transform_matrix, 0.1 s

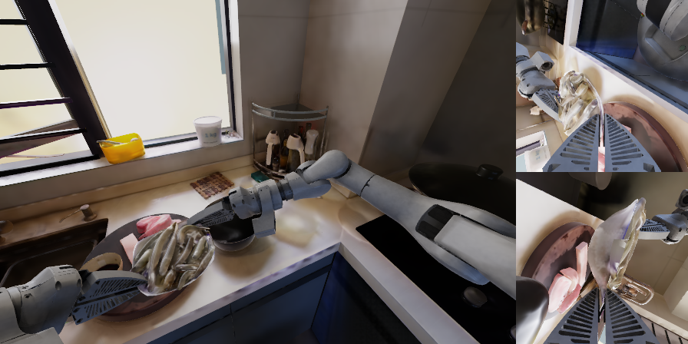R 432 193 170, -19 94 -27, -41 17 89, 8. L 276 266 162, 60 -45 -66, -51 42 -75, 6. Base. Camera 49 24 582, 83 0 -55, 0 -100 0
right matrix: -0.890 -0.414 -0.192 0.432 -0.284 0.172 0.943 0.193 -0.357 0.894 -0.271 0.170; gripper: 0.008
left matrix: -0.616 -0.506 0.604 0.276 -0.787 0.424 -0.448 0.266 -0.030 -0.751 -0.659 0.162; gripper: 0.006
base: 0.000 0.000 0.000

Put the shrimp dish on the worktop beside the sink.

right matrix: -0.890 -0.414 -0.192 0.430 -0.284 0.172 0.943 0.194 -0.357 0.894 -0.271 0.171; gripper: 0.023
left matrix: -0.617 -0.504 0.605 0.277 -0.787 0.424 -0.449 0.265 -0.030 -0.752 -0.658 0.163; gripper: 0.000
